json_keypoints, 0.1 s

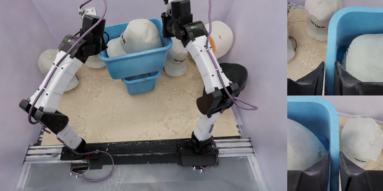R 475 -150 387, 87 19 -45, 22 -98 1, 16. L 403 165 385, 87 19 -46, 22 -97 2, 15. Camera -171 -28 893, 50 -1 -87, -4 -100 -1
{"right": {"points": [370.2, -172.7, 441.2, 470.8, -132.3, 386.7, 478.5, -167.2, 386.9]}, "left": {"points": [298.3, 142.2, 440.2, 406.5, 147.5, 385.8, 398.6, 182.0, 384.9]}}

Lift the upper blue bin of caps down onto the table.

{"right": {"points": [369.0, -173.6, 442.1, 471.3, -140.2, 387.9, 475.8, -160.1, 387.9]}, "left": {"points": [296.8, 142.8, 440.1, 403.0, 155.8, 384.8, 398.4, 175.5, 384.4]}}
